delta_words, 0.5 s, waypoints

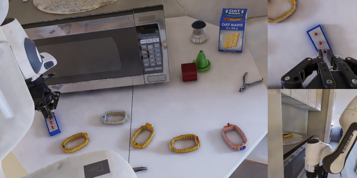R -388 651 657, 1 100 -1, -100 1 4, 18. Camera 691, -10 66 74, 99 15 0

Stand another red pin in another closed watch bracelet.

R left 2 down 5 away 4 tipaway 1 tipleft 1 close 1
